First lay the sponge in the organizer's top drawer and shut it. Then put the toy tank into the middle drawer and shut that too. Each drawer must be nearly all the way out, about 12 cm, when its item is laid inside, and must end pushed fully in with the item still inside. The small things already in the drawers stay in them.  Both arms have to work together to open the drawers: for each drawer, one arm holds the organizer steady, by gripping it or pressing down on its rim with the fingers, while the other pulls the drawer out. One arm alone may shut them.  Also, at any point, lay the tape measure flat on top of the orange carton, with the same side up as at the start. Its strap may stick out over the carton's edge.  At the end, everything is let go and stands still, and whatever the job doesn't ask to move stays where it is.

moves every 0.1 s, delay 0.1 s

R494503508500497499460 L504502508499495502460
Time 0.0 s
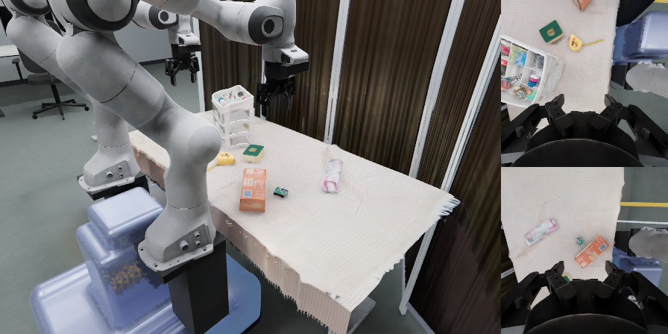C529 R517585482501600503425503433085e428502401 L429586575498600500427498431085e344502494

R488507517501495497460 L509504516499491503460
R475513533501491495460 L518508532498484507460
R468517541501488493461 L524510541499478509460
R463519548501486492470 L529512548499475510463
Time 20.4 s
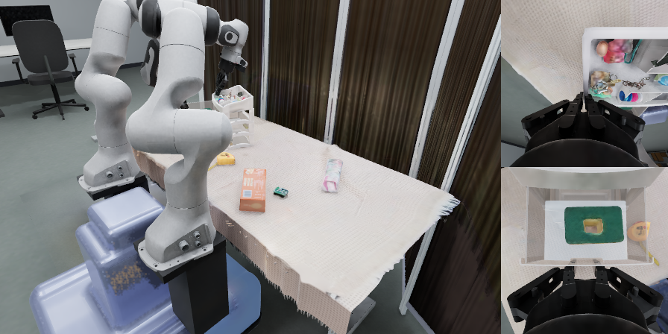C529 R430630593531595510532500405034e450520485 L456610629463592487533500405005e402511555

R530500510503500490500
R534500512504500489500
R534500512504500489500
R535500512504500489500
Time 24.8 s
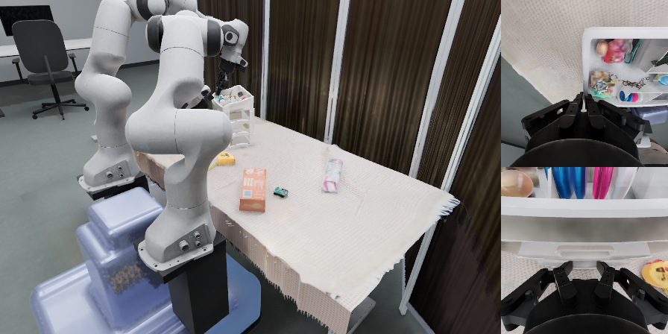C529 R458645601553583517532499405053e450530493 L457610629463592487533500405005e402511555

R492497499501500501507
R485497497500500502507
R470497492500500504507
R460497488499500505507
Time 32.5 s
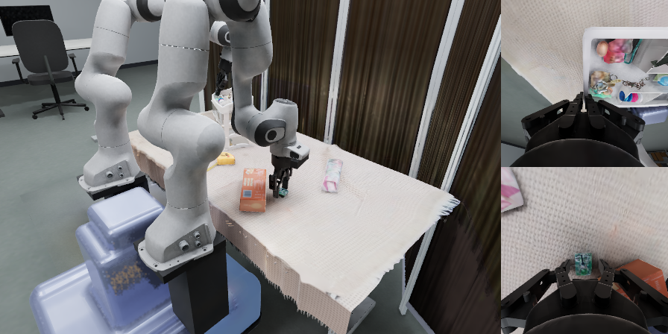C529 R525661486500600500445500417058e479503453 L457610628463592487532500405005e402511555

R501500500500500500460
R500500501500500500460
R500500501500500501461
R500500500500500501469
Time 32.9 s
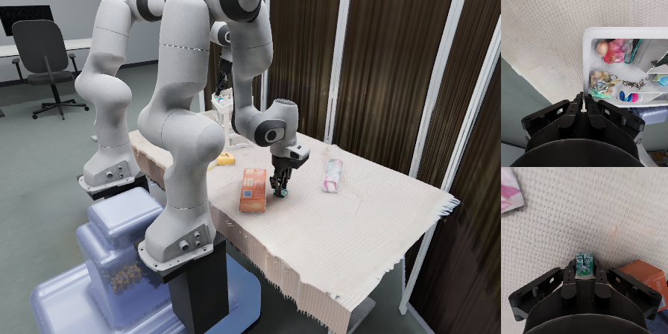C529 R525661486500600500445500417031e479503453 L457610628463592487532500405005e402511555

R500500500500500500469
R500500500500500500469
hold
hold
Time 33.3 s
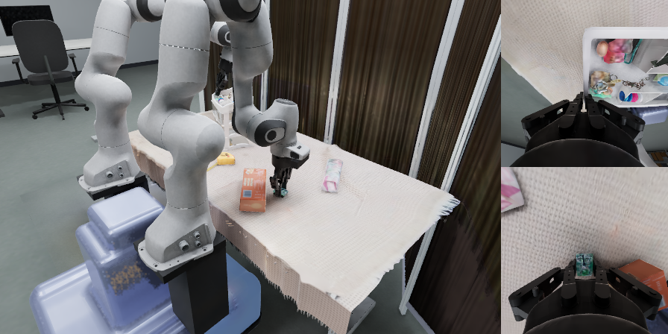C529 R525661486500600500445500417031e479503453 L457610628463592487532500405005e402511555

hold
R501493501500495500490
R501486503500491499490
R503478511500487499490
R503475517500485499490
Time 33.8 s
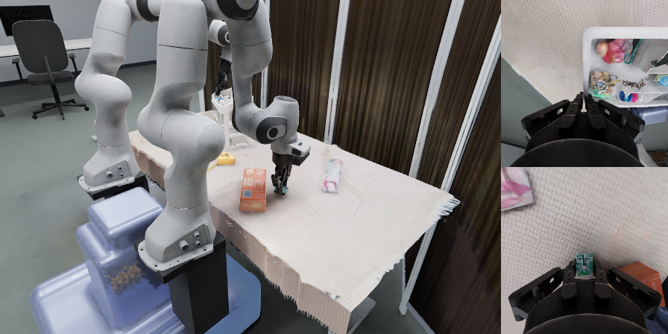C529 R526657488501600500455501411031e477501450 L457610628463592487532500405005e402511555

R502472530500485498490
R502468538500486498490
R491470541500489499490
R484475538500492499490
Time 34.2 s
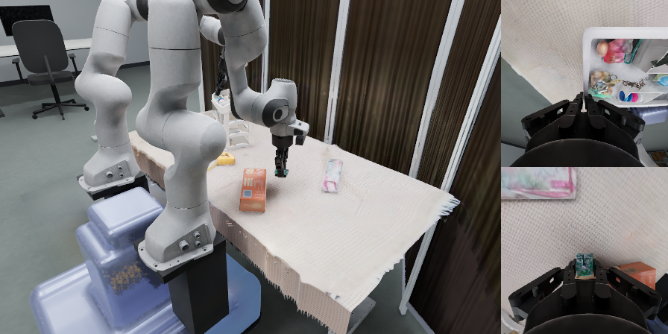C529 R526646501503600501472502404031e471498445 L457610628463592487532500405005e402511555

R469481536500492498490
R459482537500491498490
R450482538500491499490
R449483536501492499490
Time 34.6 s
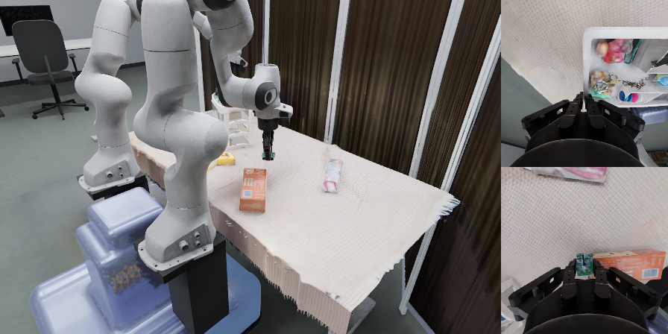C529 R510637519505600502487503401031e465497443 L457610628463592487532500405005e402511555

R449486536500492498490
R449486537500492498490
R451485539500492498490
R453484540500492498490
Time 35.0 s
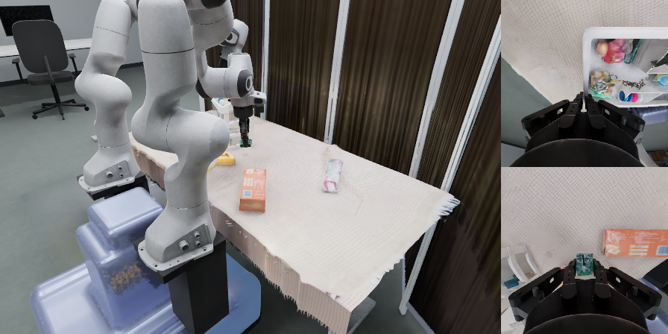C529 R490631532507600504498504400031e460496444 L457610628463592487532500405005e402511555

R453486539499492498490
R452485540499492498490
R453485541499492497490
R454486541499492497490
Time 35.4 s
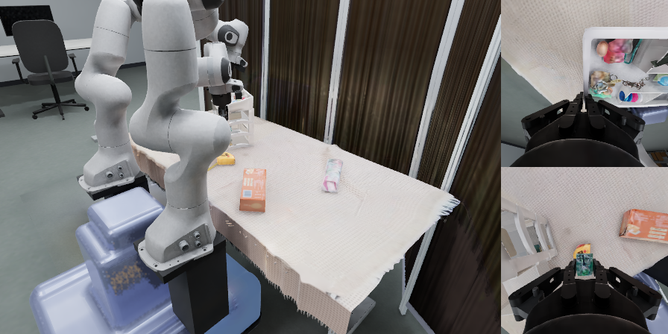C529 R467624551509599505512504401031e457498450 L456610628463592487532500405005e402511555

R457490545499493497490
R461493548499493497490
R471501554500493495490
R475506557500493495490
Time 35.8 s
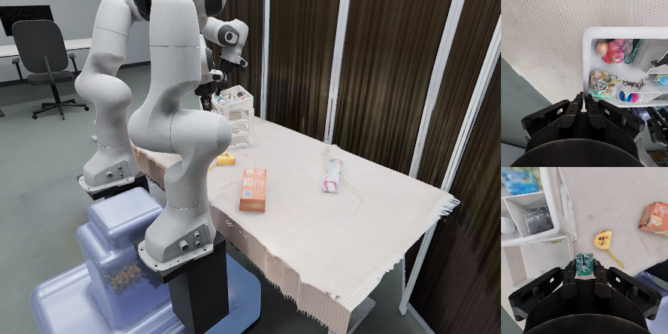C529 R450621570513599505524502403031e456504463 L456610628463592487532500405005e402511555

R483511556500494495490
R487512553499495495490
R493509538500497496490
R495507525500498497490
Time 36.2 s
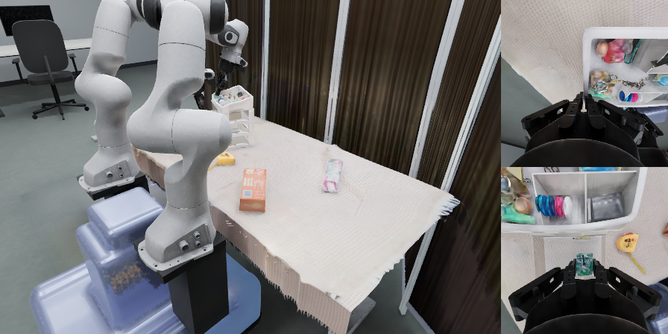C529 R445626589518598506531501405031e455513478 L456610628463592487532500405005e402511555

R499502509
R501499503
hold
hold
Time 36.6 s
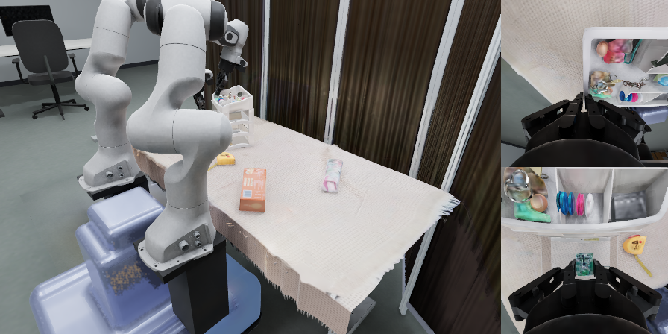C529 R444627593519598507532500405031e454517483 L456610628463592487532500405005e402511555

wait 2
R501511500
R502523500
R502533502
R503533503
R502521503
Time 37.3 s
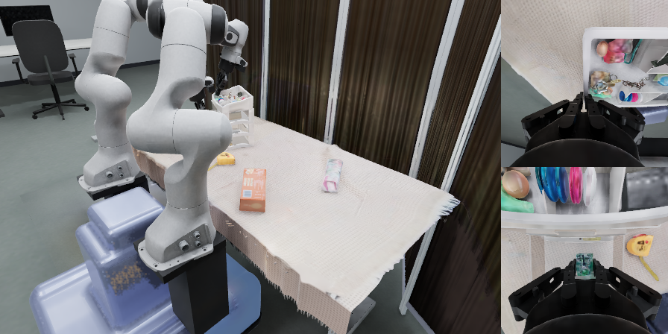C529 R445638593520598506532500405031e455520486 L456610628463592487532500405005e402511555

R501513502
R500505502
R500502502
hold
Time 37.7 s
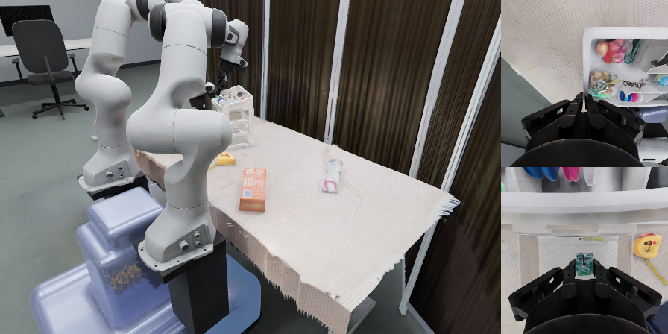C529 R445641593520598506532500405031e455522488 L456610628463592487532500405005e402511555

hold
hold
hold
hold
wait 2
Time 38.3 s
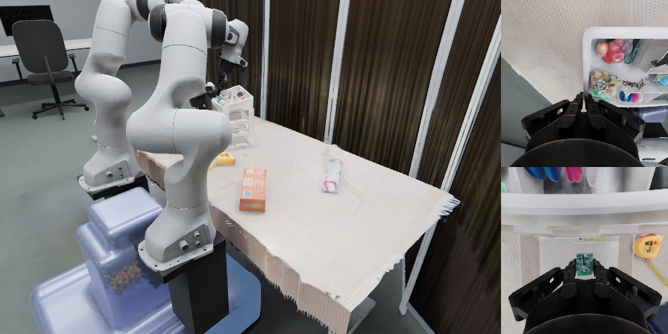C529 R445641593520598507532500405031e455522488 L456610628463592487532500405005e402511555

hold
R500500500500500500518
R500499500500500500518
R500499500500500500518
R500499500500500500512
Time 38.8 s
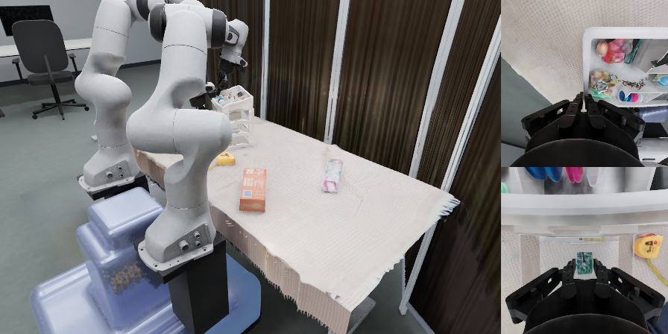C529 R445641594520598507532500405046e455522487 L456610628463592487532500405005e402511555

R497489498
R495479498
R494468496
R494467495500500500500
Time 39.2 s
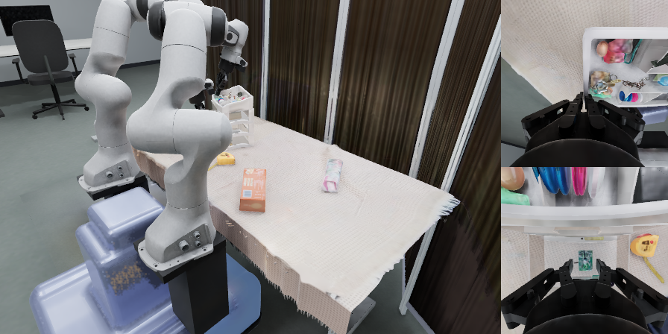C529 R444634594520598507532500405049e454519485 L456610628463592487532500405005e402511555

R489477495505499499500
R485486495509498498500
R469492489512497498485
R458490485512497498485
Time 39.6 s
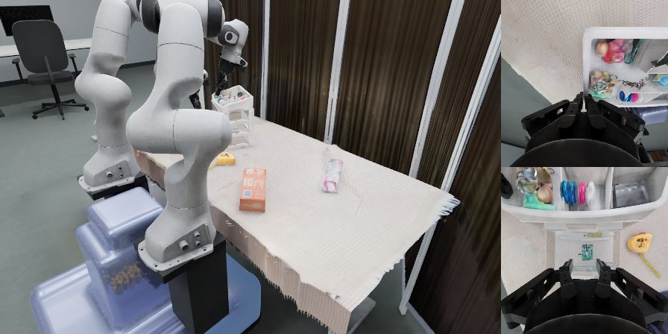C529 R437627592521596518535510407046e451514479 L456610628463592487532500405005e402511555

R455491485510497499488
R463496487507498499500
R479509494
R487517496500500499500
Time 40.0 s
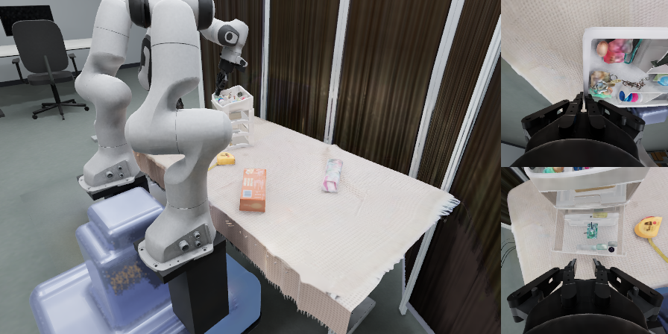C529 R420625587522593529538519410034e446511475 L456610628463592487532500405005e402511555

R493530501495501499500
R498537505493502499500
R505538510490504499500
R508534511489504498500
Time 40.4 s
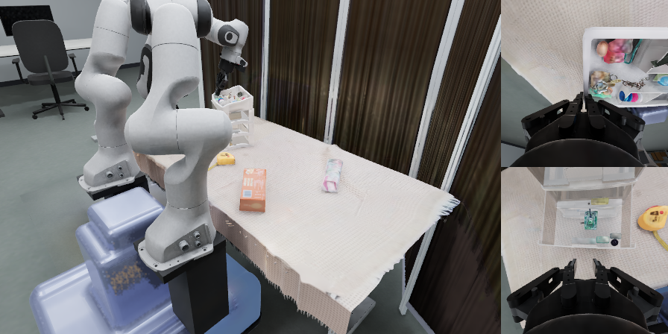C529 R419640587524595519536510407034e445517482 L456610628463592487532500405005e402511555

R509517509491503498500
R508506507494502499500
R511499503497501499500
R513499504
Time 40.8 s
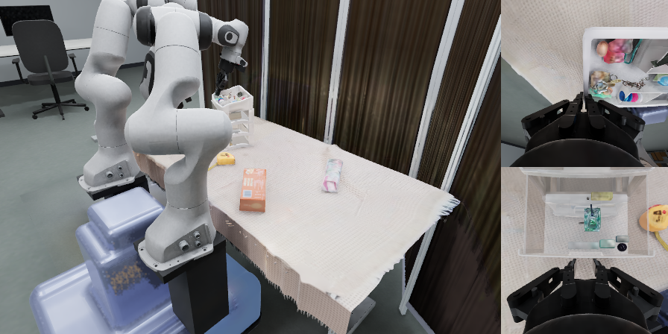C529 R423644590527596510533501405034e444524489 L456610628463592487532500405005e402511555

R517501506501500497500
R522501508502500494500
R528500510503500491500
R530499511503500490500
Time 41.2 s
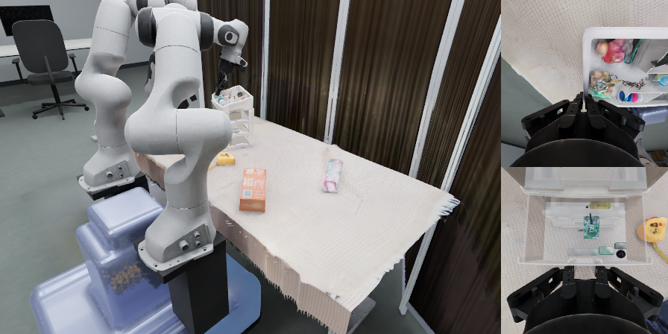C529 R432644593534593511533500405034e445525489 L456610628463592487532499405005e402511555

R533499512504500489500
R535499513504500489500
R536499513504500489500
R536499514504500489500
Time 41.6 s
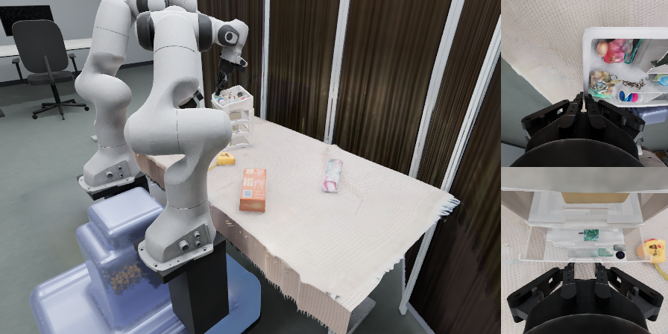C529 R447644598548586516533499405034e444527491 L456610628463592487532499405005e402511555

R529499511503500493500
R522500509
R514499505
R511499504
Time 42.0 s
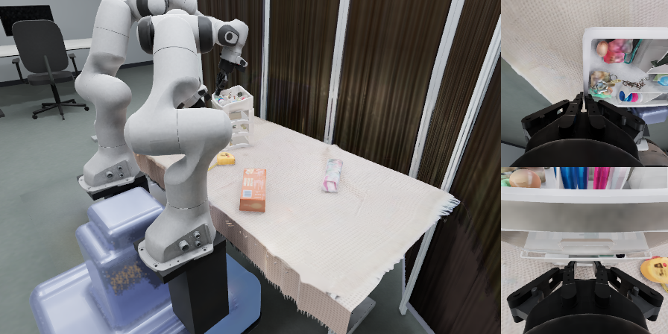C529 R456644601553583518532500405034e445529492 L456610628463592487532499405005e402511555

R504500502
hold
hold
hold
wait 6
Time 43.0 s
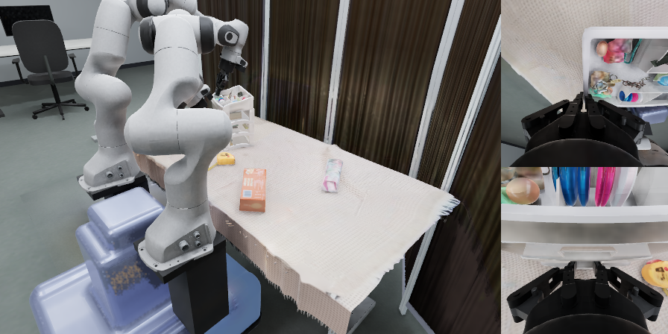C529 R457644602553583518533500405034e446529492 L457610628463592487533500406005e402511555

R493500497500501501500 L501500501500500500520
R485500494 L501500501500500500520
R484500485502503504500 L501500501500500500519
R489500477503505506500 L499497503501501500510
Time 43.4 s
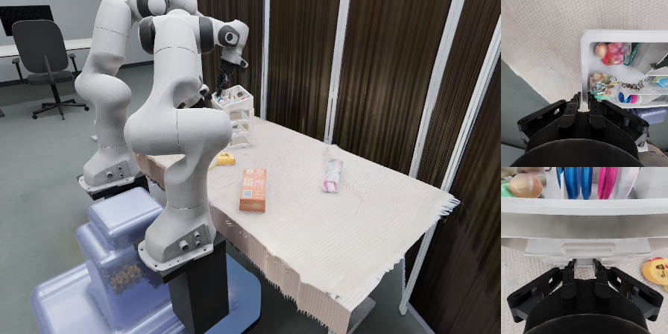C529 R454644601552583518532501405034e446528491 L457611628464592486533499406020e403511555

R499500459503506509540 L501487505
R503500446503506509540 L505481503
R501501433503506511540 L510473504
R501500430503507512539 L512471503
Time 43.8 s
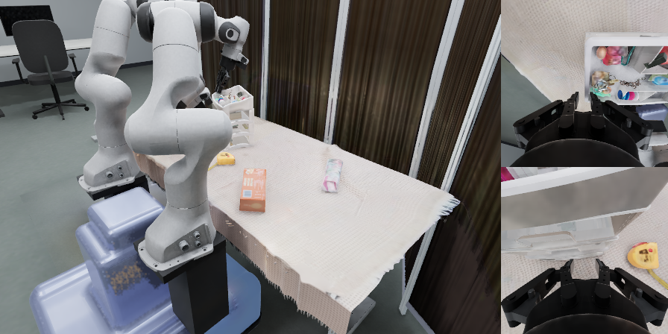C529 R454645585544588518523508403050e448518483 L459606629464592488532500405025e403511555

R510503433500507516531 L510475504499500501540
R516507435497506518522 L508481503499500501540
R518508449495504519513 L504492502499500500540
R516508460494504517505 L502498500500500500540
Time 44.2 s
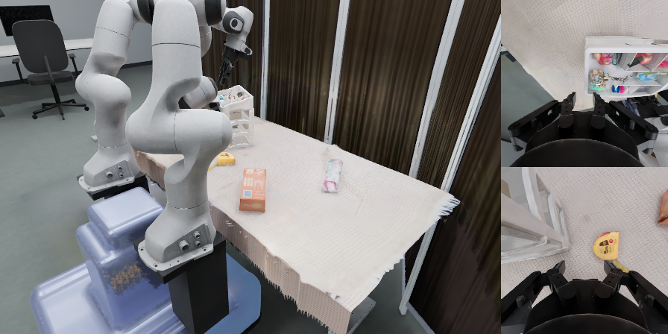C529 R460647560525596514511512401082e455507470 L462597630463592487532500405041e404512555

R514506478492504515500 L499501499500500500539
R514505488491504514500 L500500500500500500530
R510502496493503511500 L500499501500500500520
R506502499495502508500 L500499500500500500511
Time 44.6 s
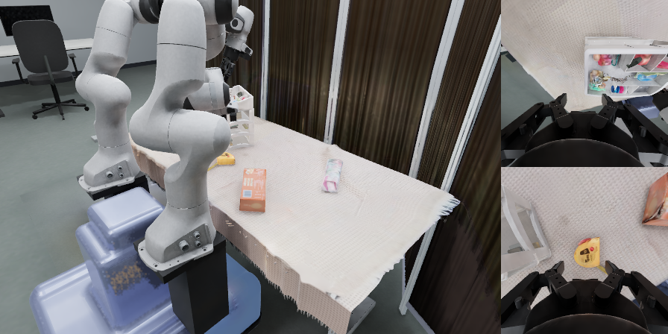C529 R468649551505600504503503400084e463506467 L463597630463592487532500405079e405512555

R499502498497501504500
R496501498
R496500498
R496500497
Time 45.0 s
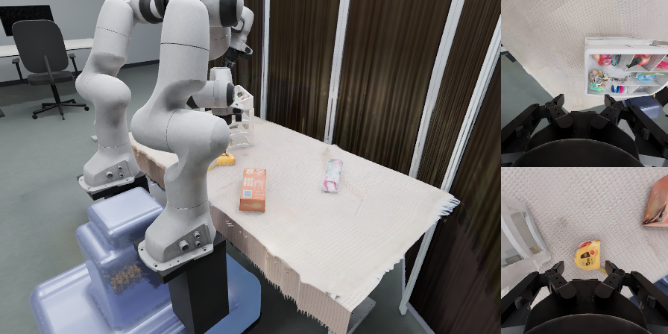C529 R469649552500600501502501400084e466507468 L462597630463592487533500405085e405512555

R497500497
R497500497
R497500497
R499500498
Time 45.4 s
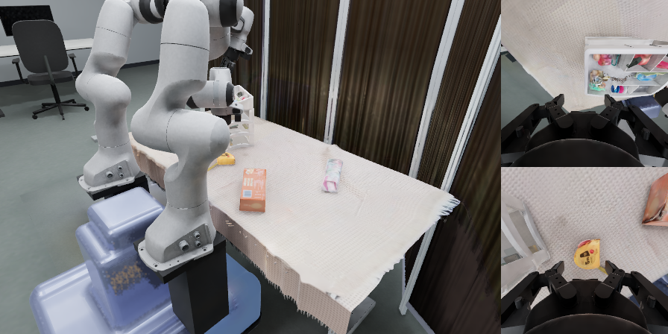C529 R468650552500600500502500400084e466507468 L462597630463592487532500405085e405512555

hold
hold
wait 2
R500509497500497500500
R501517495500494500500
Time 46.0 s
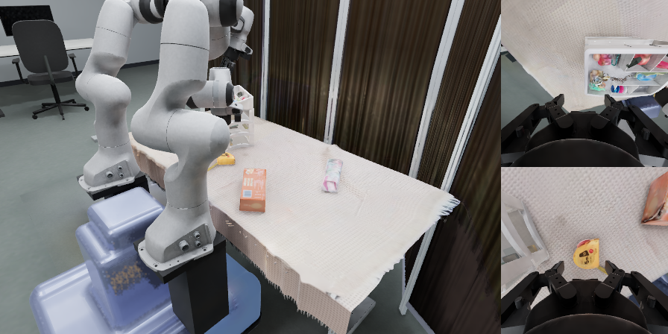C529 R468650551500600500502500400084e466507468 L462597630463592487532500405085e405512555

R501525497500495500500
R502526501
R501519503
R500512502
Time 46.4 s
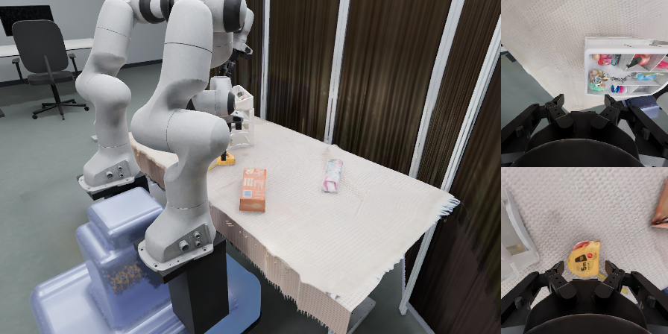C529 R468659550499600499507499400084e468510473 L462597630463592487532500405085e405512555

R501504501500500499460
R502501501500500499460
R501501501500500499460
R500501501500500500460
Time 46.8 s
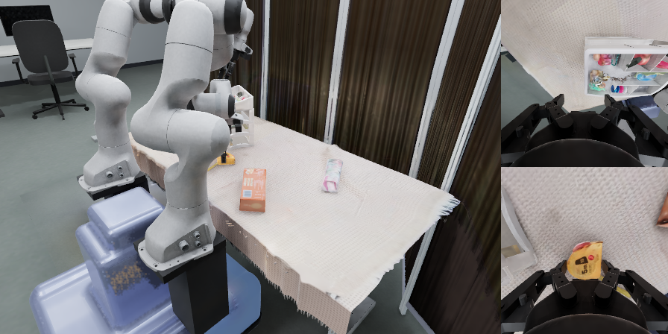C529 R468660550500600500507500400063e468512475 L462597630463592487532500405085e405512555

R500501500500500500460
R500501500500500500460
R500501500500500500460
hold
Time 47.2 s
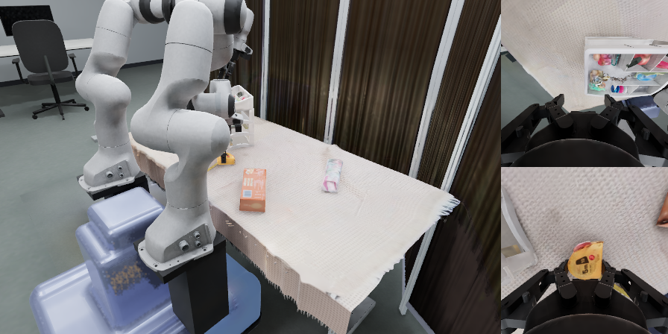C529 R468660550500600499507499400062e468511474 L462597630463592487532500405085e405512555

R502493498
R503485497500501499490
R509475485499502498490
R512471474
R519469459499502498490
R524467452499502499490
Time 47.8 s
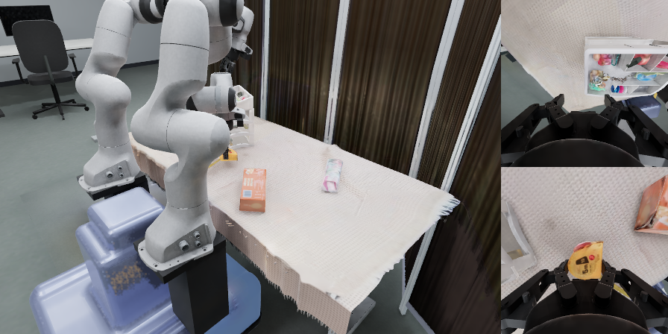C529 R474651541503600498504498400062e465504463 L462597630463592487532500405085e405512555

R525469450499503499490
R522474453500503499490
R521487451501503500490
R523495446501504502490
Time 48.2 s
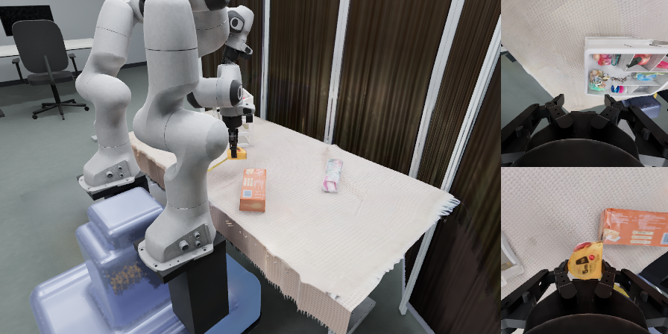C529 R484641521504600497499497400062e460497445 L462597630463592487532500405085e405512555

R526498442502504502490
R526497443502504502490
R522501449502504501490
R520507455502504501490
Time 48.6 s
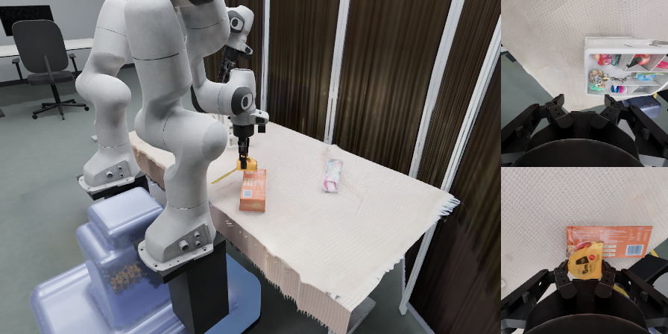C529 R493641501501600498493498400062e456494433 L462597630463592487532500405085e405512555

R514509469
R510506479501501500490
R504500492
R502499497
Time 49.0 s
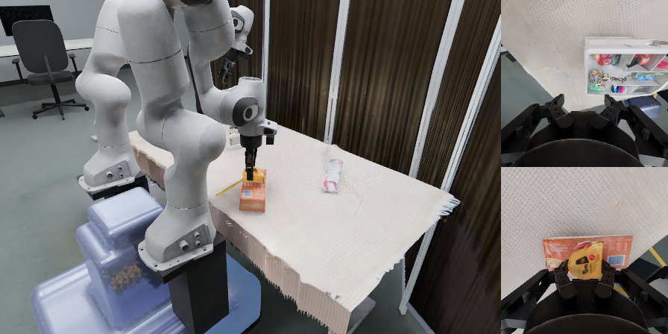C529 R498644489500600500490500401062e456494429 L462597630463592487532500405085e405512555

hold
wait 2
R500504500
R500510500
R500512500
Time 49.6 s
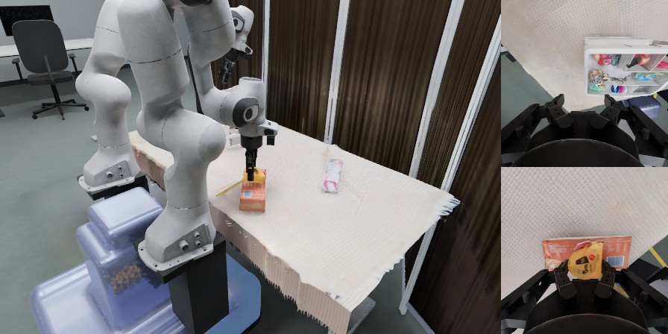C529 R498646488500600500490500401062e457494430 L462597630463592487532500405085e405512555

R500510500
R501503501
hold
hold
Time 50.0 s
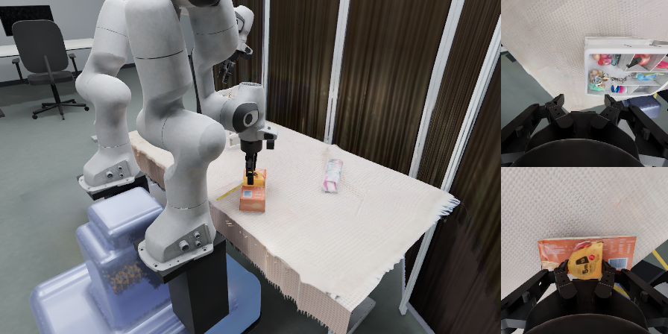C529 R498648488500600500490500401062e459495433 L462597630463592487532500405085e405512555

hold
R500500500499500500522
R500500500499500500522
R500499500500500501522
R500499500500500501516
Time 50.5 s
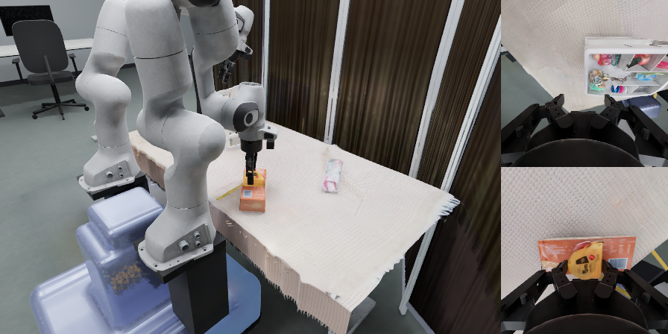C529 R499648489500600500490500401073e459495433 L462597630463592487532500405085e405512555

R500489499500500500507
R499477500
R499461500
R498454498
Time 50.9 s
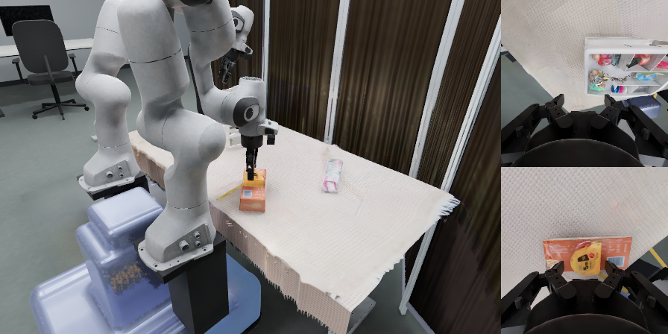C529 R499640489501600500490500401084e453495425 L462597630463592487532500405085e405512555

R498462499
R498473500
R499491500
R499498500
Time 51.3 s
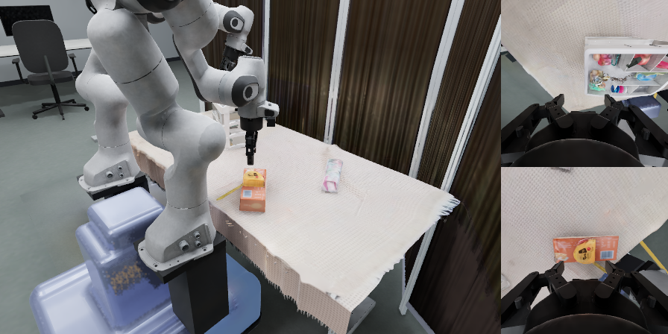C529 R499628489501600500490500401084e443496412 L462597630463592487532500405085e405512555

hold
hold
hold
hold
hold
